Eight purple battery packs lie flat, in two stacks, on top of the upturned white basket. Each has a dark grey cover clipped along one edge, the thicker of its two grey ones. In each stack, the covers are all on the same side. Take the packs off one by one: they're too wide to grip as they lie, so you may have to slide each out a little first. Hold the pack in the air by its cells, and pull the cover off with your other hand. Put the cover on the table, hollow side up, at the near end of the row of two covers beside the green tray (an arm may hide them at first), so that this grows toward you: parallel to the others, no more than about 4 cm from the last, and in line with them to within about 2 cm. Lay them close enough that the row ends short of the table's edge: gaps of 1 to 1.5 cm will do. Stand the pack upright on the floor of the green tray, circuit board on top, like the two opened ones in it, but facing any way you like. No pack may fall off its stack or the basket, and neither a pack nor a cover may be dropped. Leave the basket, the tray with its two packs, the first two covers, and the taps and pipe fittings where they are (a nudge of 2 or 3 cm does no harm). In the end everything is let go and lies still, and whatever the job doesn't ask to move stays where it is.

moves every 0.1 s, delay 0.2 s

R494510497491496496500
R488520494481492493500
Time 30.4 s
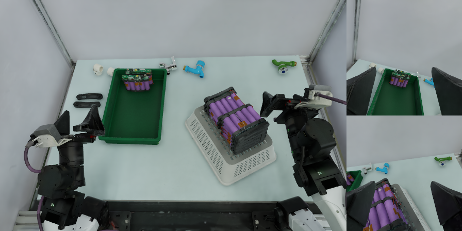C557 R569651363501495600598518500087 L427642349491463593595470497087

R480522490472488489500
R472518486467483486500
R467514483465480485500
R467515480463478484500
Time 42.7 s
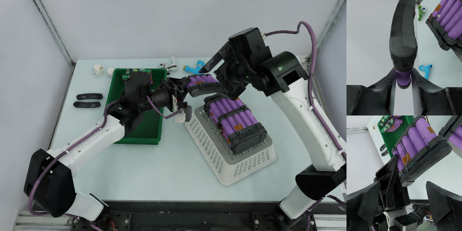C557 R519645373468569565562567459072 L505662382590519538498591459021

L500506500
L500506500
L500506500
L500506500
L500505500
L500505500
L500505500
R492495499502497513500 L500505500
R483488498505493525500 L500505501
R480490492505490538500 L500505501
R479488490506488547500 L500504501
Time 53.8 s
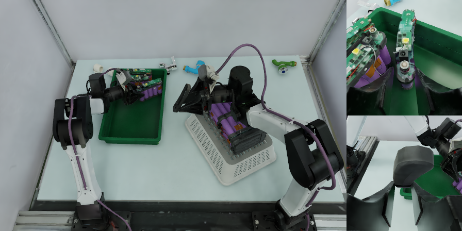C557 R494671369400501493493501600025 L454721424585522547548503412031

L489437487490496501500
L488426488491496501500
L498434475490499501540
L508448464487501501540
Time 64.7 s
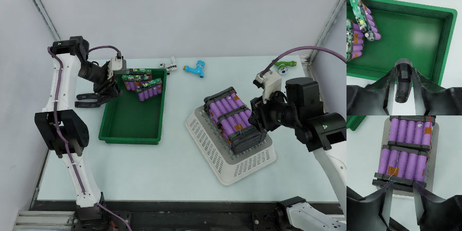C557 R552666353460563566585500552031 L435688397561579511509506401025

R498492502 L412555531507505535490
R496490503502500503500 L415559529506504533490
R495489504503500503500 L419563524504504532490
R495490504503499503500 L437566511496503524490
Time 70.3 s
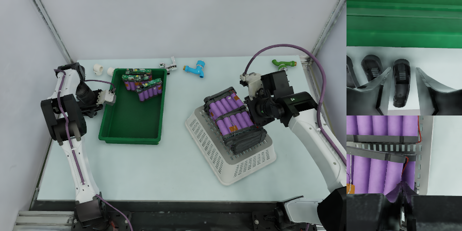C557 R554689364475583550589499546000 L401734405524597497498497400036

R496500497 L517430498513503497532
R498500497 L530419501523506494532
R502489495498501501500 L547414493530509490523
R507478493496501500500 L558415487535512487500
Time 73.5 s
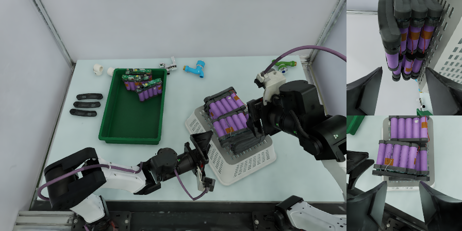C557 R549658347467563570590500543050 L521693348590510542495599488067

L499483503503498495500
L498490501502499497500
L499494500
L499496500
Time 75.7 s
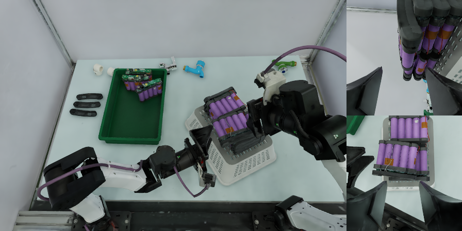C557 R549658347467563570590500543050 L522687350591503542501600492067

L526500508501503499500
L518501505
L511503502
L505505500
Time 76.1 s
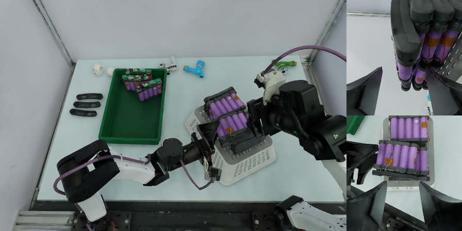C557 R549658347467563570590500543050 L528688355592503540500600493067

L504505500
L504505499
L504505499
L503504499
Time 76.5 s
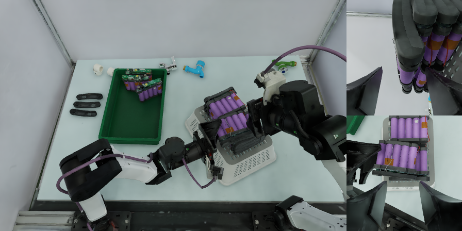C557 R549658347467563570590500543050 L529688355592502540500600493067

L502500500
L502497500
L501496500
L501498499
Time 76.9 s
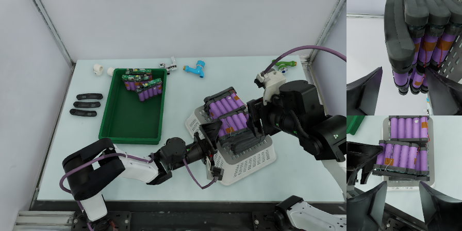C557 R549658347467563570590500543050 L530690355592504539499600492067

hold
hold
L499502501
L499502501
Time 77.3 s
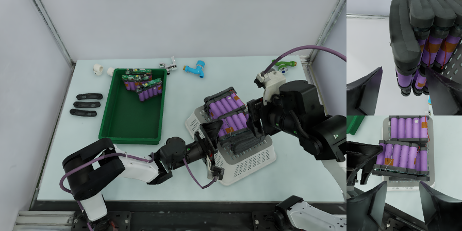C557 R549658347467563570590500543050 L530689355592502539500600493067

L499502500
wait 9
L499502500500500500460
L499502501500500500460
L499503501500500500460
L500503500500500500470
R494494503496507506522 L497493498500500499475
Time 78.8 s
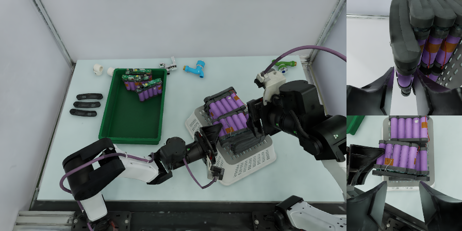C557 R549658347467563570590500543050 L530689355592502539500600493027

R489488506491513512522 L494483496500500498478
R479475512486522520516 L491472496500500497478
R473468516482529525500 L488461494500500496478
R466467520479533528500 L475450490499501495490
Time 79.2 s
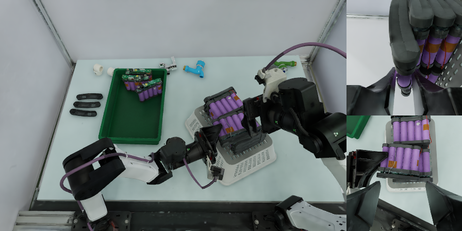C557 R547655348466562571592506539072 L530688355592503539500600493023

R464469522478535530500 L463442486498502494490
R462475526478536532500 L454439508491502490490
R460479530479537533500 L452441533485500486490
R460492534480535532500 L457448560481497485490
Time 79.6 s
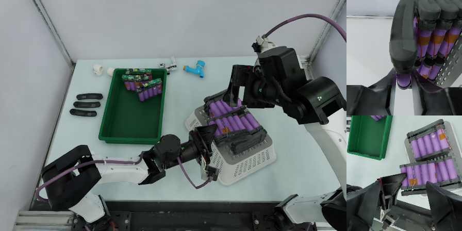C557 R534643358467565569593535511072 L524683352592509538495599489021

R461501536481533531500 L465454572479495485490
R475515528483526523500 L477447564486497484490
R487520521487521517500 L485440554494498483490
R496512512493513511500 L495445530501501486490
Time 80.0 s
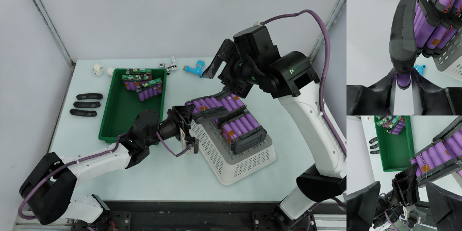C557 R520641369468567567577560477072 L507678372588514546503594467021

R501506507497509506500 L502450511505503488490
R503497503500505504500 L505453500508504489490
R503495501501503503500 L506454498509504490490
R505496501501503502500 L505452499511504490490
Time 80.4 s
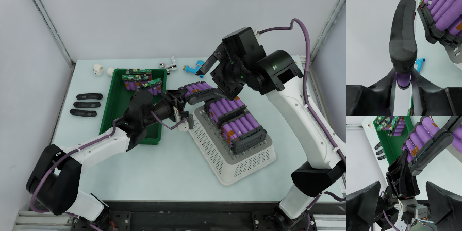C557 R517646373470570564567564462072 L503675383586515549509590457021

R505497501 L505451499511503490490
R505498499 L505452500511503490490
R504498499 L502458501511501491490
R504498499 L500467500509500493490
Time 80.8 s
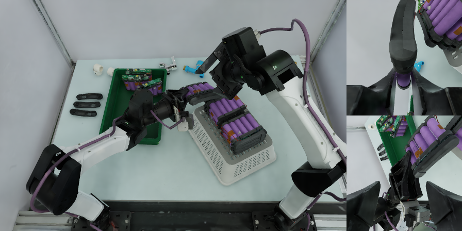C557 R516645373469569565566565462072 L504673382588513546509590457021

R503499500 L498477499507500495490
R502501501 L498485499505499497490
R502502502 L498490500503499498490
R501501502 L498495501
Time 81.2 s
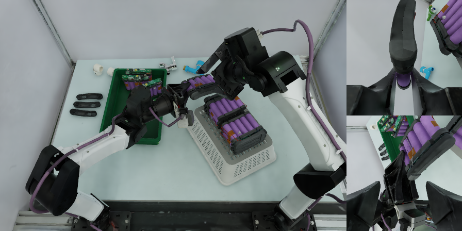C557 R517644372469569566565566462072 L505665382589504545515592463021

R501501502 L498501501
L499504501
L499504501
L499504501
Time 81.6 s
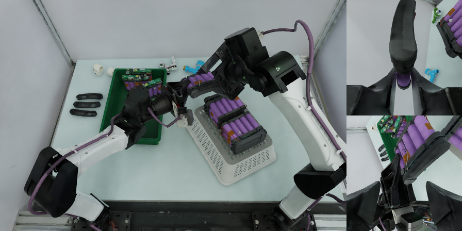C557 R518644373469569566565566462072 L505663382589502546516592465021

L499504501
L499504501
L499504501
L499504501
L499504501
L499504501
L500504500
L500504500
R491496500502495510500 L500503500
R483492500504491520500 L500503500
R481495493505486530500 L500503500
R480490485507483538500 L500502500
R482489479508482541500
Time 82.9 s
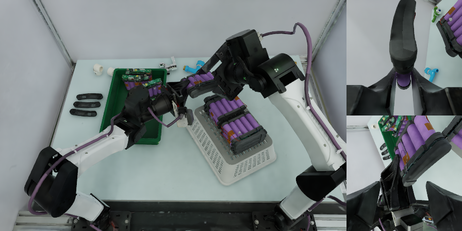C557 R517648374464568564562569462072 L505663382589502546516592465021

R483487478508481542500
R485492482506483536500
R487497484504486530500
R487499494503490519500
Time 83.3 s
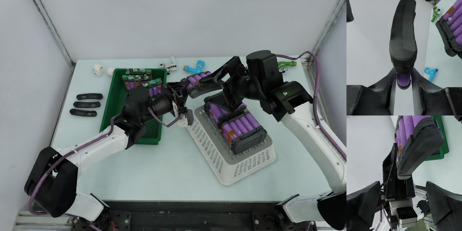C557 R517654370440552560540585466072 L505663382589503546516592464021

R488500501502493511500
R488495508503495506500
R489500513502496504500
R489504514501497502500
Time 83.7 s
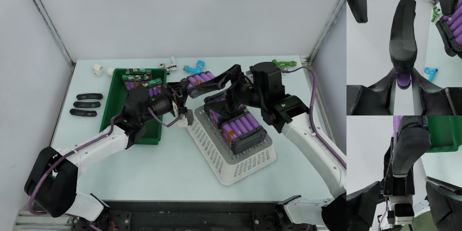C557 R514656369428540557526591469072 L505663382589503546516592464021

R489502514502497503500
R491496508502497503500
R493492503502497503500
R495489499502497503500
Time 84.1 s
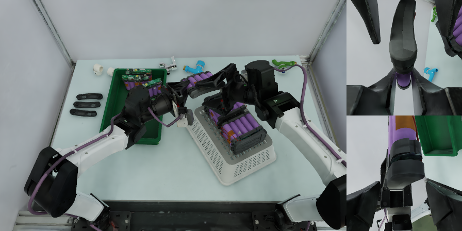C557 R513661374429542556527590466072 L505663382589503546516592464021

R495488498503497503500
R495488497503497503477
R495489497503497503477
R495489497503497503482
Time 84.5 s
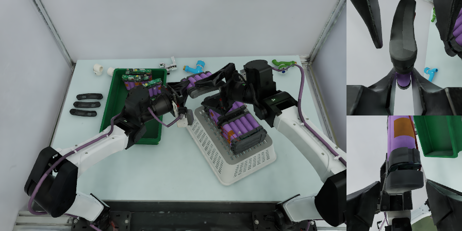C557 R512662375429542556527590466069 L505663382589503546516592464021

R495489497503496502500
R496490497502497502500
R497492497502497502500
R498496498
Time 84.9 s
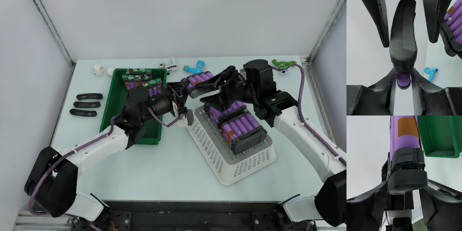C557 R512661375428541556526591467049 L505663382589503546516592464021

R499499498500499500460
R499500499500499500460
R500501499500500499462
R501502500500500499475
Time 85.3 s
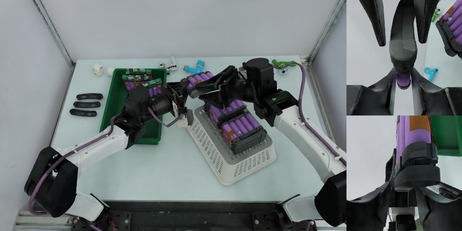C557 R511659374426539555525592469032 L505663382589503546516592464021

R501501500500500499475
R501501500501500499475
R502500495 L499502502
R504499491500500499490 L498504505500499501490
R507497484 L496506509499497501490
R511495477499500498490 L494507514499496502490
R514492469 L492510519498494502490
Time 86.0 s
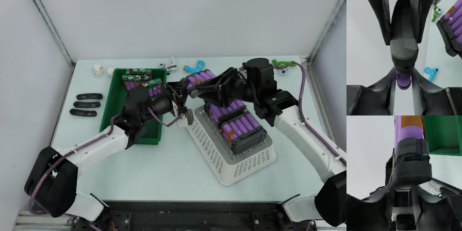C557 R511659374426539555525592468026 L505663382589502546516592464022

R516492465 L488515526497491503490
R517492460 L483521534496487505490
R517495460496500498490 L481525538495485505490
R516503463494500498490 L487519532496489505490
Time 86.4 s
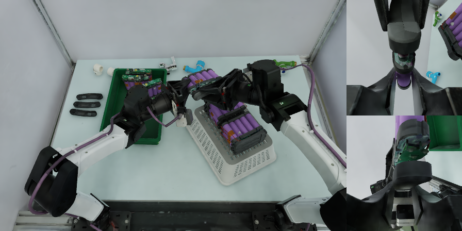C557 R515652366426536556525593472026 L504663385588502547517592465021

R515509465491500497490 L492510527499492503490
R516510465491500497490 L493504525500493503490
R516507464491500497490 L492503526501493503490
R516503465494500498490 L492505525500493503490
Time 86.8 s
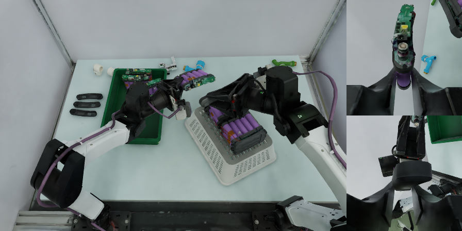C557 R519647356425536556525593473026 L500670393583508555517591461021

R515500468496500499490 L493508524499494503490
R505499483507497499490 L488515516489498499490
R496499498518493499490 L482520509480502495490
R485507510530487498490 L468524506469505490490
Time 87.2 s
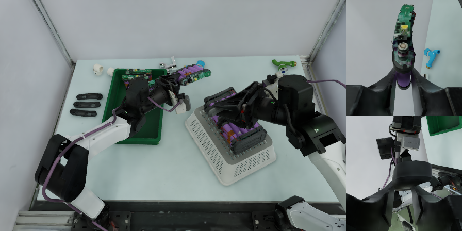C557 R523643346425535556525594475026 L497672399579511560517590461021

R477513517539483497490 L459527502460508485490
R473515518545480496490 L454526500455509482490
R471513517549479496490 L453526497453510480490
R470512514550478496490 L456528495451511479490
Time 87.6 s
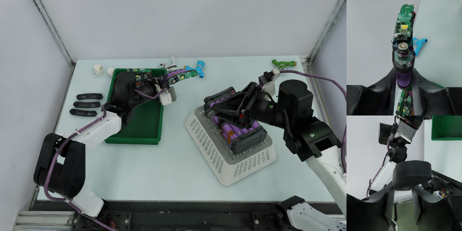C557 R520646349420525555529596500026 L484678403579519558525577441021

R470514512551477497490 L458534492448512478490
R471516512551477497490 L459537489447512478490
R472519511550477496490 L459537486446512477490
R473520510550477496490 L464530491456510481490
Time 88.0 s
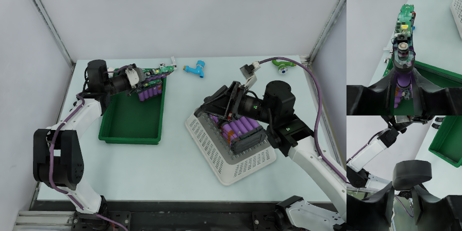C557 R512653355411509544530585544026 L464682409583524551537545419021

R474521509549476496490 L471522496466509483490
R475523510548476496490 L489515489476509486490
R476524511547476496490 L506509481483510488490
R478518513546477497490 L516506474487511489490
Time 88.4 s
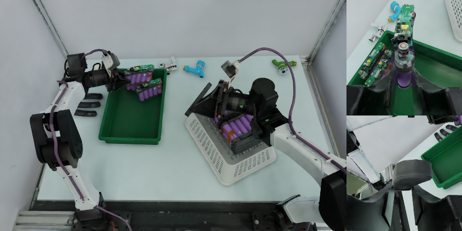C557 R504661361403499525520557580026 L446689416584529545543514411021

R479514514545477497490 L519502475489511489490
R483510513536482498490 L519501478491511490490
R485510512527487498490 L518500480492510490490
R491510505515492498490 L517500482493509490490
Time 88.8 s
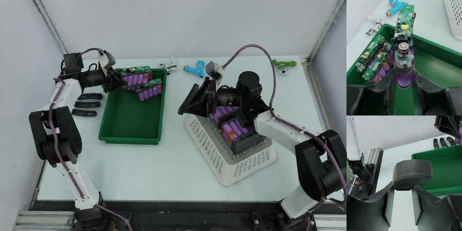C557 R498668367400499503503520598026 L444691415585531543543507410021

R494509500506495498490 L515501484493508491490
R497509496500497498490 L512502486494506493490
R497508496497498498490 L509501489495505495490
R497508497495499498490 L505500493497503497490
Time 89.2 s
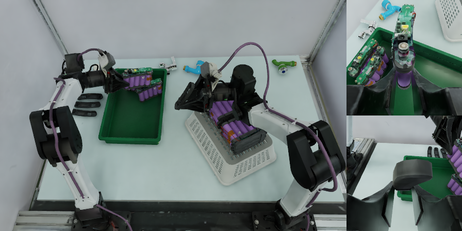C557 R495668370400499495495498600026 L446690413588528538539503408021

R497508497494499498490 L502499496
R497508498494500498490
R498507498495500498490 L499498501
R499504499497500499490 L499498502
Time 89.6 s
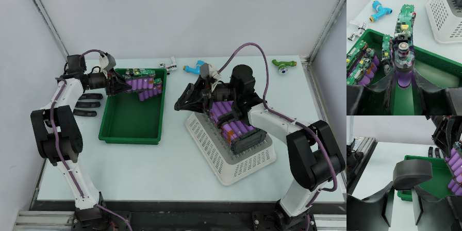C557 R495669369400500493493498600026 L448691410591526533535497406021

L499499502
L499499501
L499500501
hold
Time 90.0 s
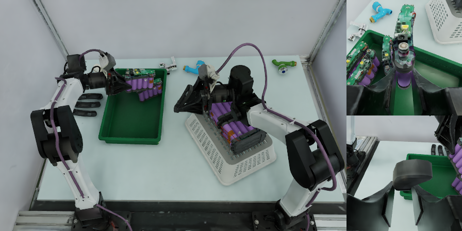C557 R495671369400501493493501600026 L448690410591526533535498406021

L498508504502498500490
L497515507505497501490
L497531507505497501490
L497547503502497500490
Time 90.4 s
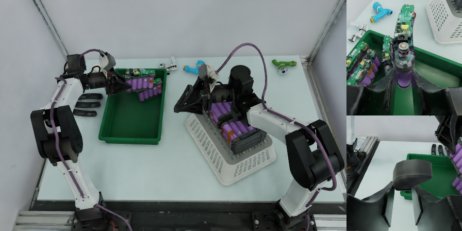C557 R495671369400501493493501600026 L448690411591525534535499406021

L498556500
L497560501
L497558500498498500490
L497553500
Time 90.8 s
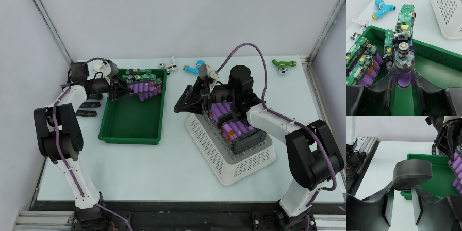C557 R495671369400501493493502600026 L448703412590524535536503407021

L497544498498498500490
L498537497
L498530496
L498527496498498500490
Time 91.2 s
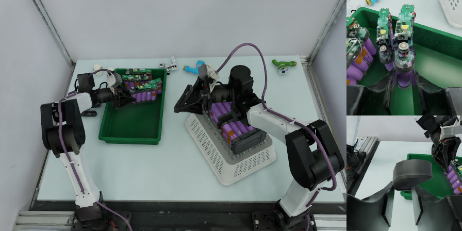C557 R495671369400501493493502600026 L448715412590524535536501407021

L498528496497498500490
L498529495496498500490
L498525493495498500490
L498519491495498500490
